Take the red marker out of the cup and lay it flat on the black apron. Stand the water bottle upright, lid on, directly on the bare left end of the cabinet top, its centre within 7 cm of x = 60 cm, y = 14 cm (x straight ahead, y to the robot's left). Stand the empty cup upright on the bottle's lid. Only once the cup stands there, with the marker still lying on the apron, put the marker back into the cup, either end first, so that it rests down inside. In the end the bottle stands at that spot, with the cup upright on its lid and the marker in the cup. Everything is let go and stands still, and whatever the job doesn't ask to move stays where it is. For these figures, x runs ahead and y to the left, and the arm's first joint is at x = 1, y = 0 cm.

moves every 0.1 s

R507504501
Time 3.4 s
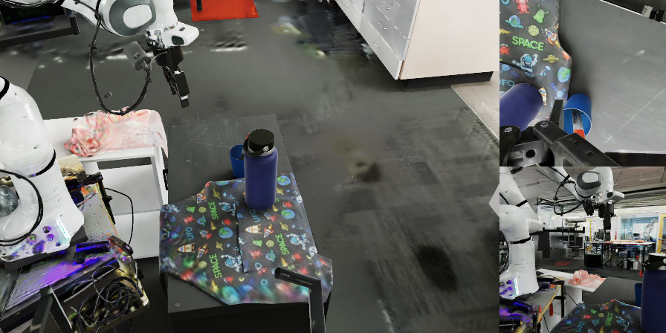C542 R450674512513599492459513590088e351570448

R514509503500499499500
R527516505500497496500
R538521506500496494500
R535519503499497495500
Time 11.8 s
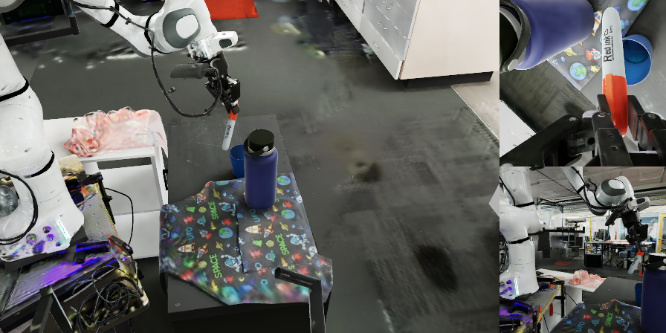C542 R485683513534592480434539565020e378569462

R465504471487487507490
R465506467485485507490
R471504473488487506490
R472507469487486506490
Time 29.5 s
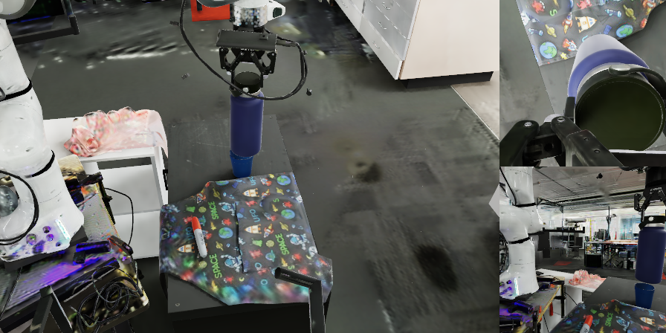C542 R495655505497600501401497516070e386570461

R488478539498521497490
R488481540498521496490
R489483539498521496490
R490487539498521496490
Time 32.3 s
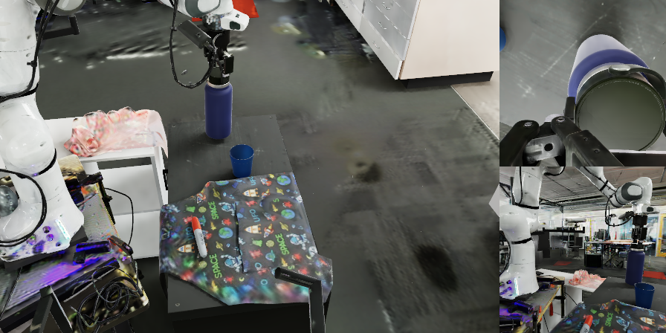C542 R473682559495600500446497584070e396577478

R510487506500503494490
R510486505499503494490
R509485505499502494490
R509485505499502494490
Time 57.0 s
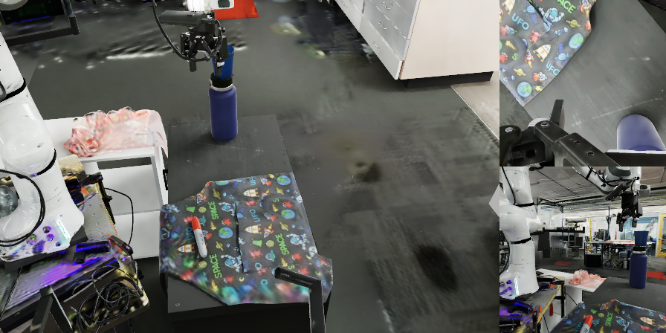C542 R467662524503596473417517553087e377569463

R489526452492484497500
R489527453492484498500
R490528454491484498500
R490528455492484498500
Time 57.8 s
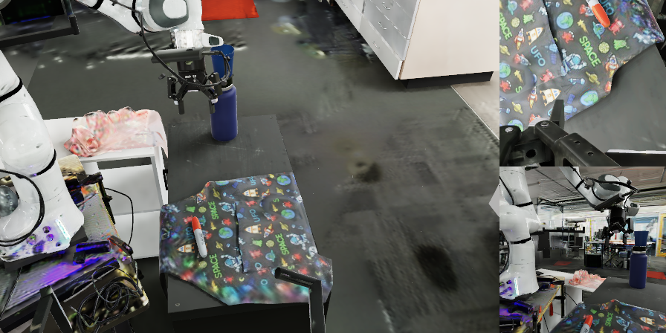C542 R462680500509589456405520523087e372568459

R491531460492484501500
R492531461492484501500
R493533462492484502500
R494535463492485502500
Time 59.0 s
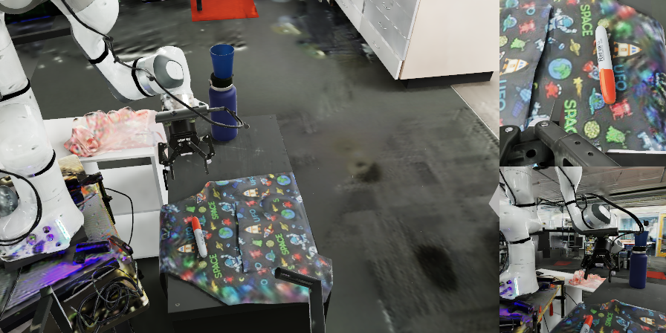C542 R458710469517573434402505480087e385571465

R498531486498493502500
R499528490499494501500
R500526491500495500500
R499524492501497500500
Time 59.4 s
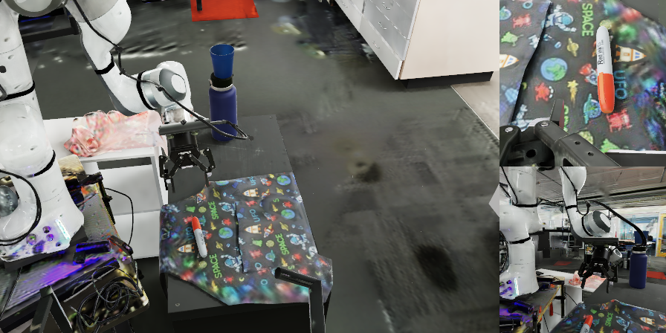C542 R458717465518570431403500475087e391573467

R499520494501497499500
R500517497502498498500
R501515499502498498500
R501514499503499498500
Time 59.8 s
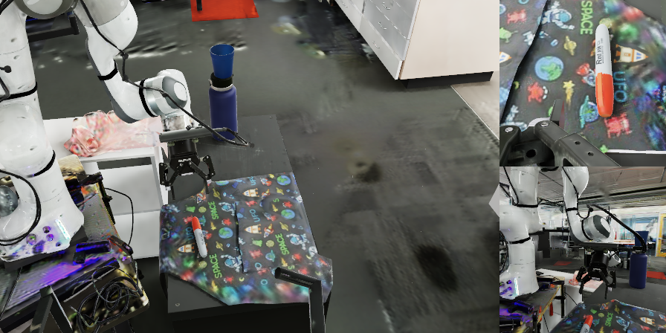C542 R458721463518569430404498473087e395574469

R501514499503499498500
R501514499503499498500
R501513500503499498500
R500510501503499498500
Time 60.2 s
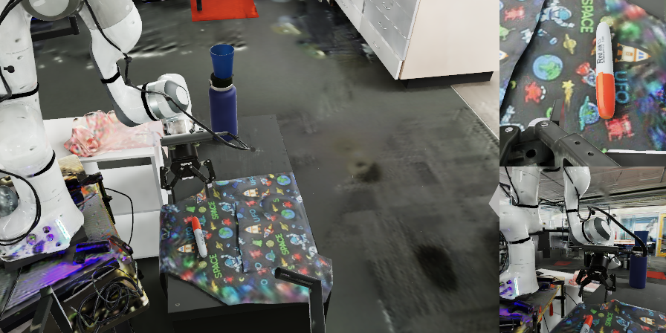C542 R458723462518569430404497473087e397575469

R500508502503499498500
R500506503504499497500
R500505503504499497500
R500504503504499497500
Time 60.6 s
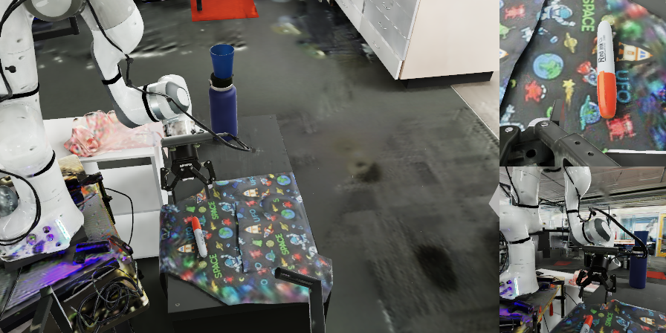C542 R459724462518569430404497472087e398576470

R499504503504499497500
R498503501503500498500
R496502500
R496501499
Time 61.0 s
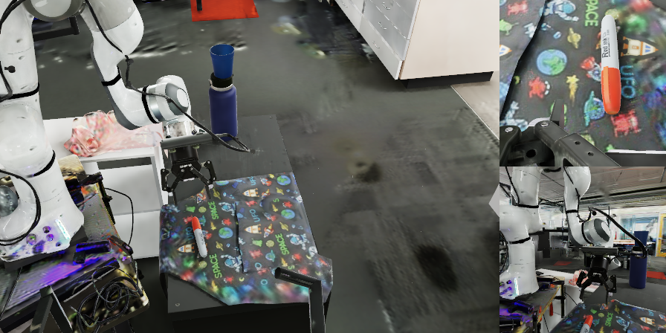C542 R459725463520571432404500472087e398576470

R497500499
R498498500
R499498500
R500497500
R500497500
R500497500
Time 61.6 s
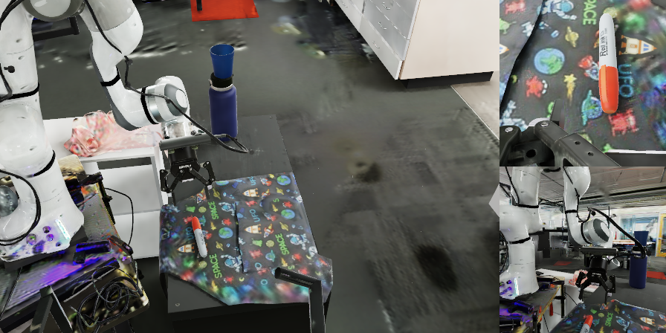C542 R458725463520571432404500472087e398576469

R500498500
hold
hold
hold
hold
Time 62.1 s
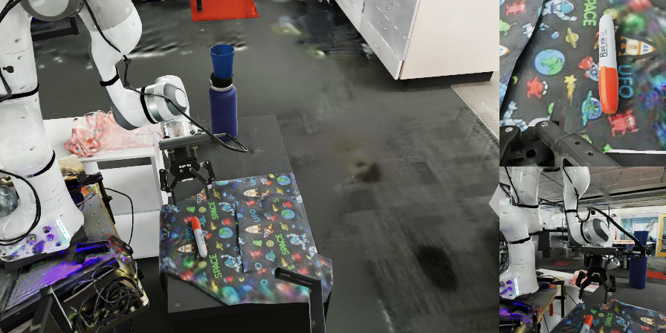C542 R458725463520571432404501472087e398575469

R501505495500500501465
R503511490500500501465
R505517484500499500467
R506521482500500500477
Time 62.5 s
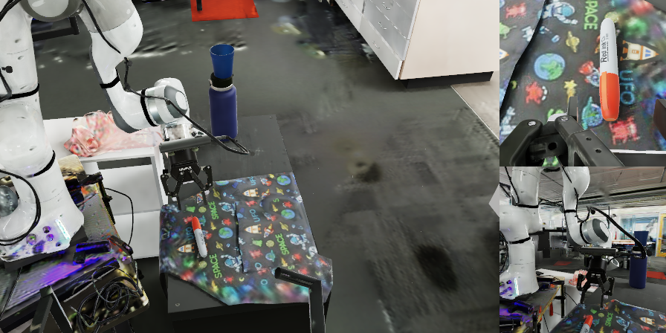C542 R459726460521571432404501471061e399576469

R505523483500501501486
R504522486500501501495
R505520490
R506517492
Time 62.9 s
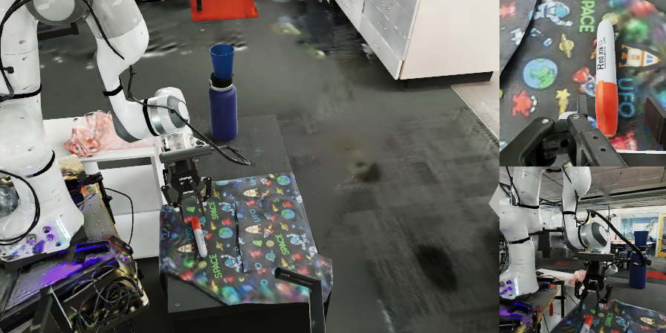C542 R459730455520571432404500471052e402577469

R507516494
R508515494
R509514495
R508514495
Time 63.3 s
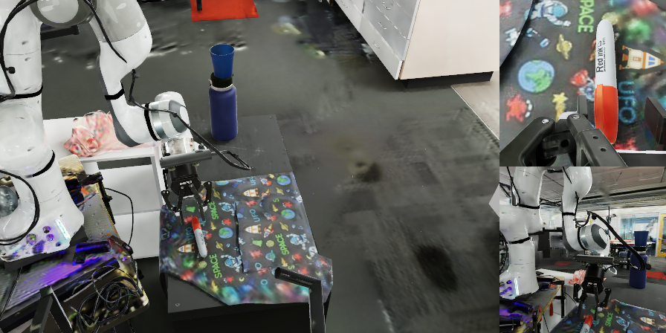C542 R459732453520571432404500471052e404578469

R508513496
R508512497
R507510499
R507509500
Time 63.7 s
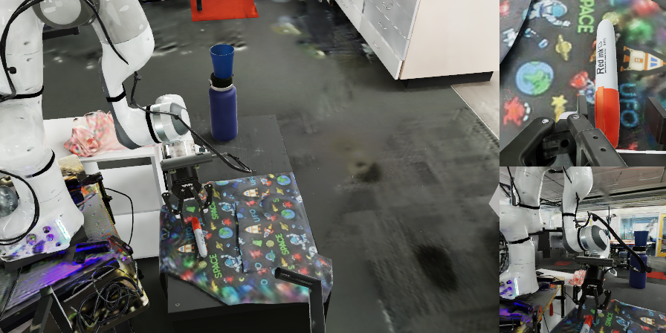C542 R460733452520571432404500471052e405579469

R507508500
R507508500
R506508500
R504506500
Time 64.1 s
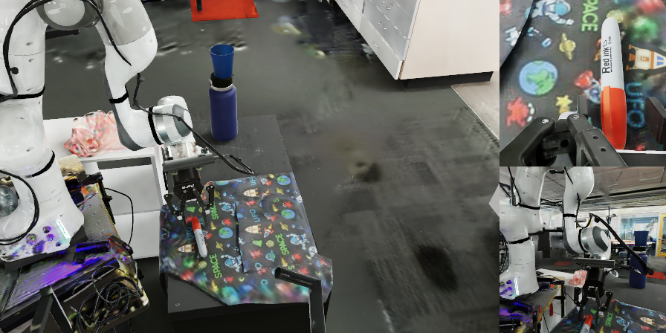C542 R461735452520571432404500471052e407580470

R502504500
hold
hold
R499498501
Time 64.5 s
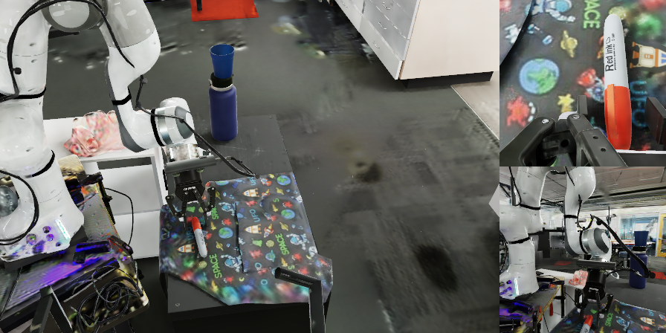C542 R462736452520571432404500472052e409581470

R499498501
R499498501
R499497501
R499497501
R499497501
R499497501
R499498501
R499498500
R498498500
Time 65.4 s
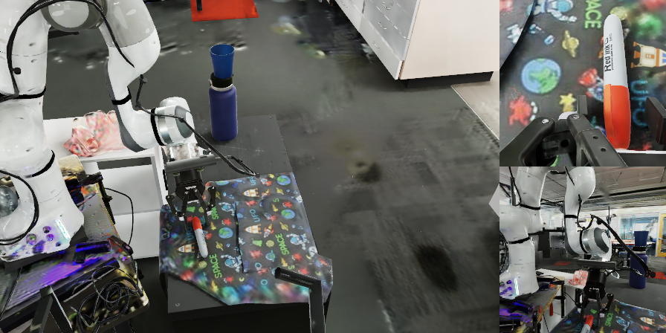C542 R462736452520571432404500472052e408581470

R498499499
R497499499
R497499499
R498499499
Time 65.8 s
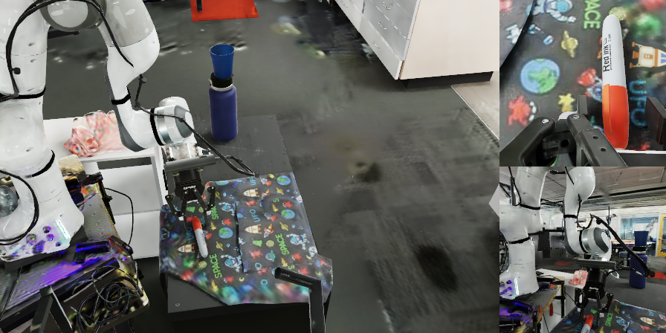C542 R461735452520571432404500472052e408581470

hold
hold
hold
hold
R500500500500500500460
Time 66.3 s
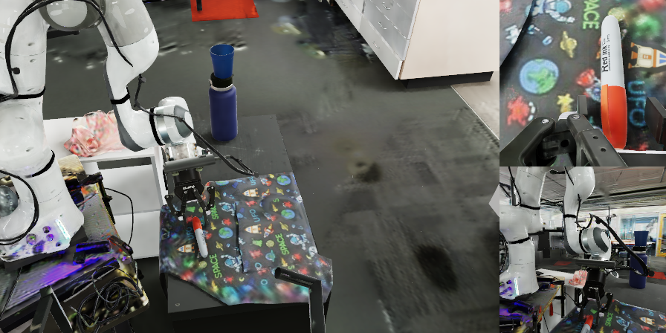C542 R461735452520571432404500472051e408581470

R500500500500500500460
R500500500500500500460
R500500500500500500460
R500500500500500500469
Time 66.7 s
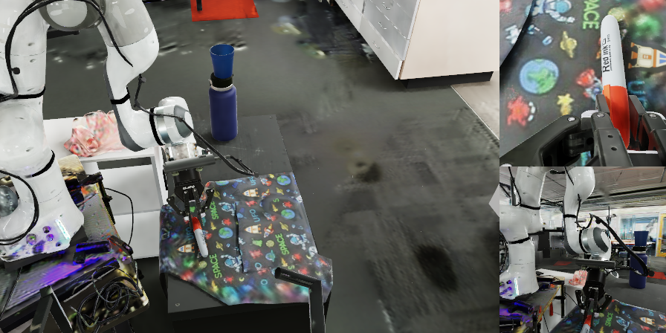C542 R461735452520571432404500472021e408581470

R500500500500500500478
R500500500500500500480
R500500500500500500480
R500500500500500500480
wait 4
R500492500
R500483500
R500467501
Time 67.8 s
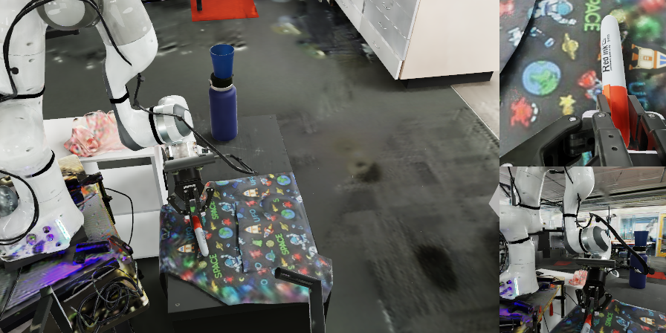C542 R462734453521571433404501472020e405579469

R499453502501501500490
R500437511504503498490
R501427519508505496490
R501423529512507494490
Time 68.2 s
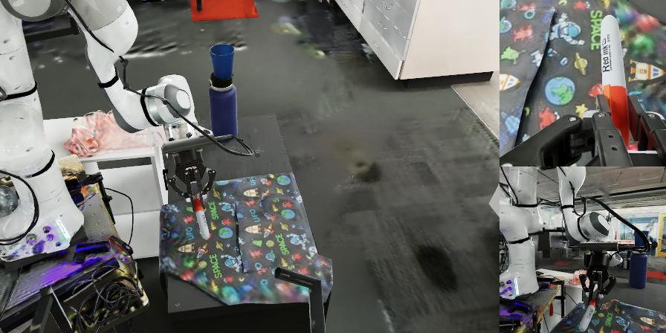C542 R464718457521574436403506476020e392573464

R501423534515508493490
R501426539517509492490
R500429543518510492490
R501433547518510493490
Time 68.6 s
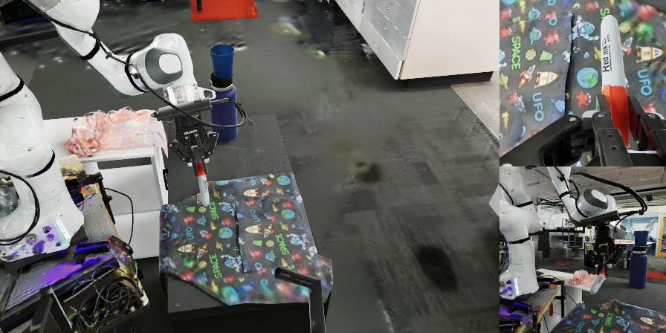C542 R466696468522582447403519489020e371568456

R503435550519511493490
R506437553519511494490
R508438555519512495490
R509440557519512496490
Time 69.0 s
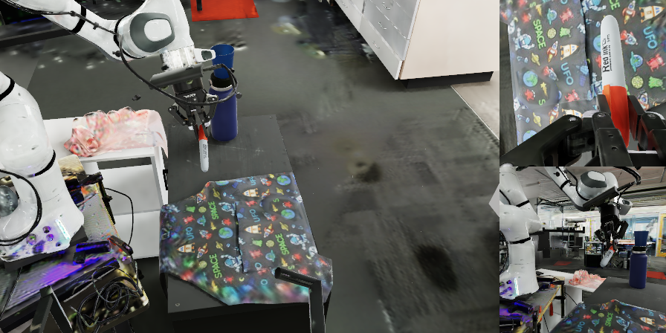C542 R468677483525589462404529505020e359568450

R510441559519513497490
R511443561519514498490
R512445563520515498490
R512447565520515499490
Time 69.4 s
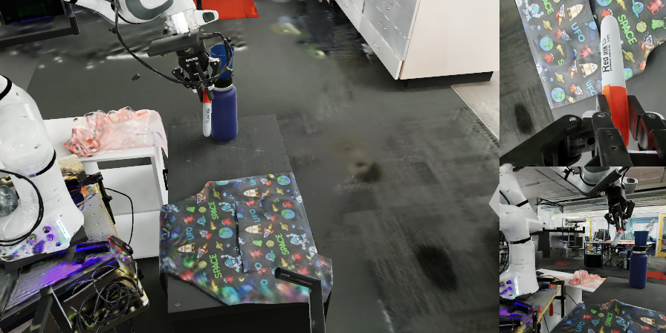C542 R470659499526594478408531524020e356569448

R513449566520516500490
R513451568519516501490
R515454571519516502490
R517458574519516503490
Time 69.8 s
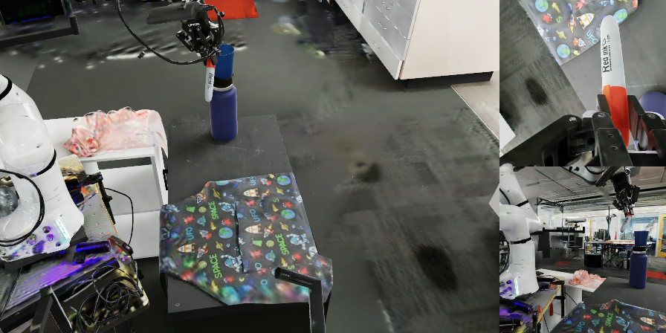C542 R473643517528596494414528543020e358569449

R518461577520516504490
R518469571517514504490
R517476565515512505490
R516481560513511505490
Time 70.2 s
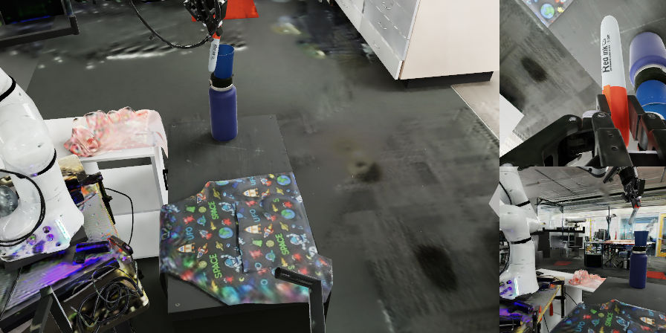C542 R476632535528596507421518558020e364568453

R514488547510508505490
R514491548510507505490
R514493551510507505490
R515493556511507504490
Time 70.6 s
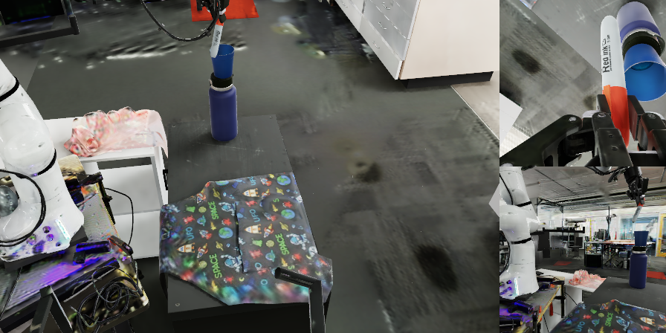C542 R478628545527595514425511565020e369568457

R514496550509506504490
R514501547508505504490
R514505543507504504490
R514506540506504503490
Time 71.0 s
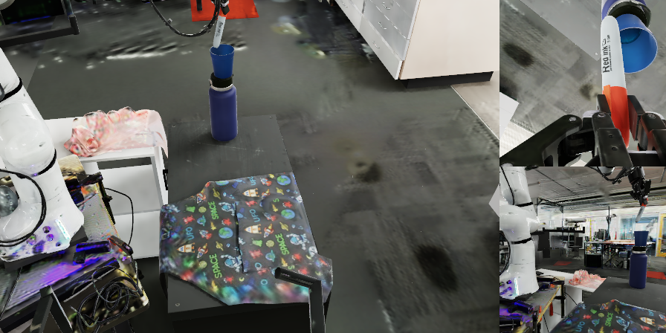C542 R480626555526595519428506569020e373568461

R513507537505503503490
R511507533505502503490
R510507529504502503490
R509508526503502503490
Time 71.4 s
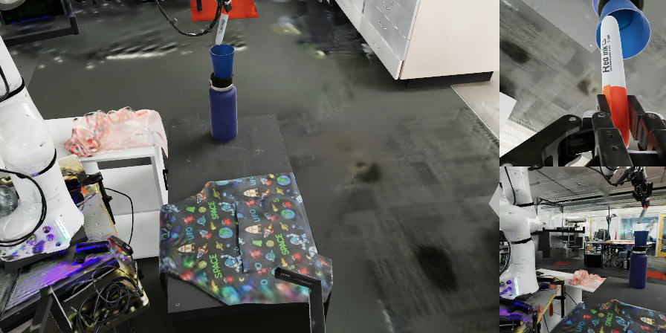C542 R481627561526594521429504571020e376569463

R508508524503502503490
R508509524503501502490
R508509523503501502490
R508509522503501502490
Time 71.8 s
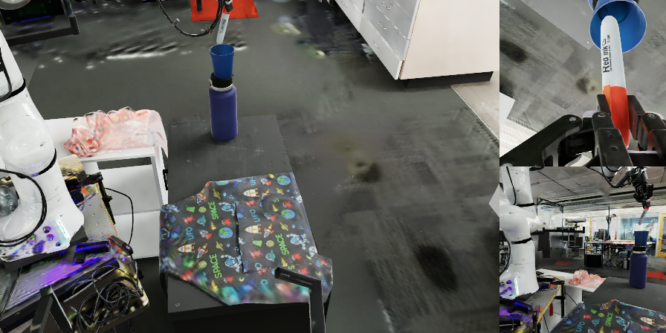C542 R482628564526594522430503571020e378569465

R507507519502501502490
R507506516502501502490
R507505515
R507505514
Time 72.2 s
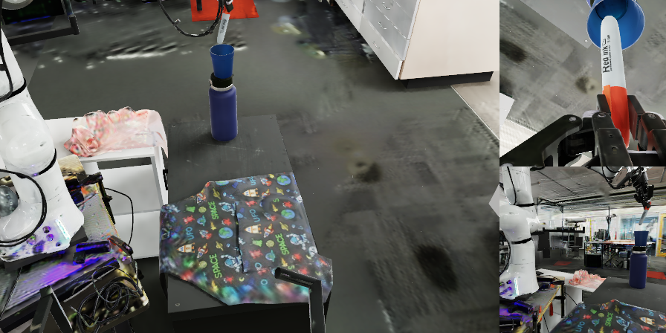C542 R482629565526594522430502572020e379570465

R506506514
R506506512
R504504509
R503502504
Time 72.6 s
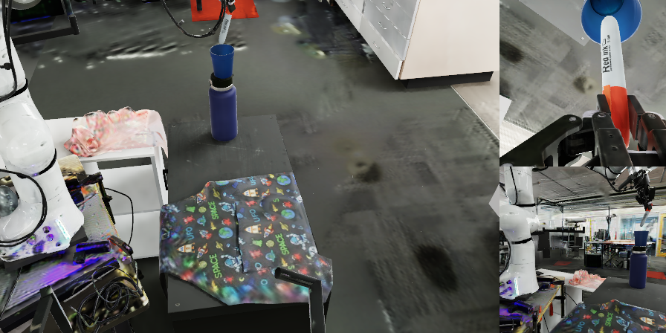C542 R483630568525594523430501572020e381570467

hold
R500498498
R498498497
R498499497
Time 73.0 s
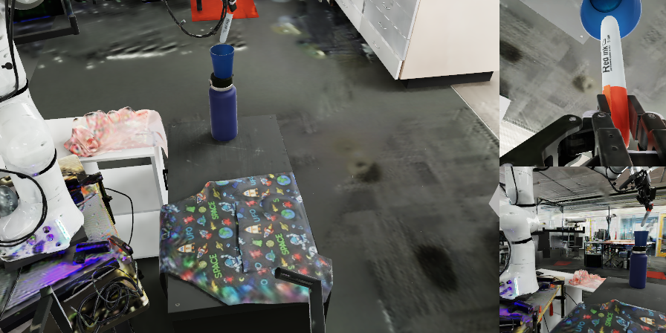C542 R484630569525594524431500572020e382571468

R497500497
R497500497
R498500497
R498500497
R498500497
R497500497
R497501498
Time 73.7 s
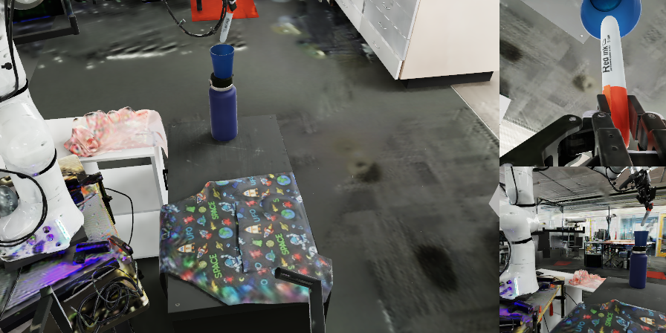C542 R484630569525594524431500572020e382571468

R497502498
R498502498
R499501498
hold
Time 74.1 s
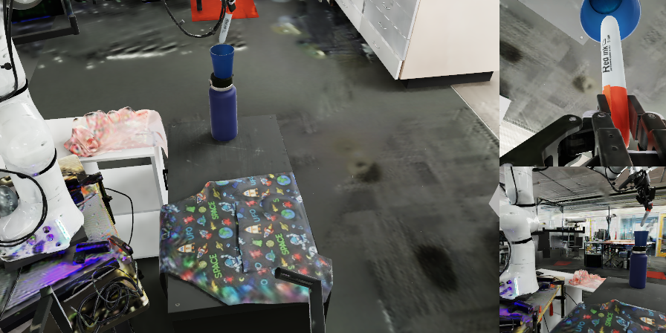C542 R484630568525594524431500572020e382570467

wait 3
R500507501
R501513502
R500523502
R500529503
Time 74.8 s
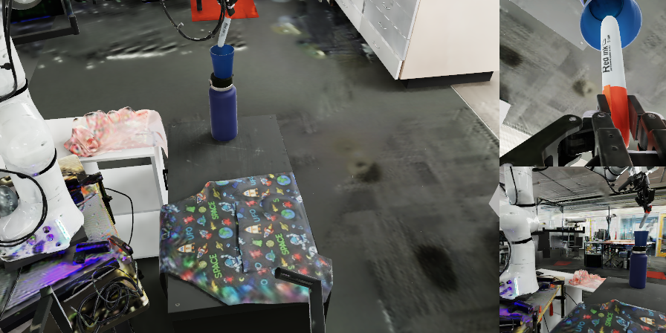C542 R483634567524595522431500572020e381570467

R500536503
R500538502
R500533502
R500529503
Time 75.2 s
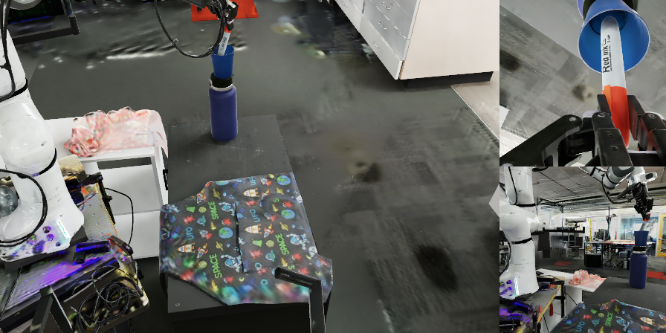C542 R482644567523595522431500572020e381570467

R501523503
R502520504
R502516504
R503513505
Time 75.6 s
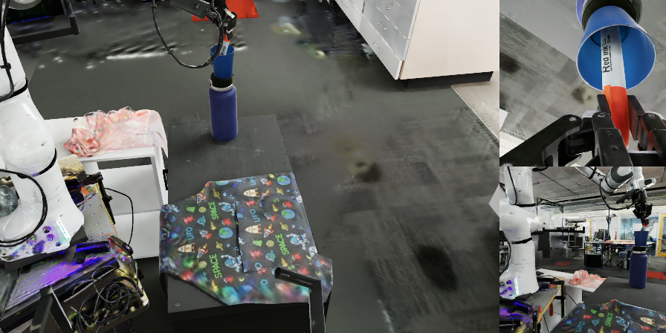C542 R481650566523595522431500572020e381570467

R503511505
R503510505
R503510505
R504508506
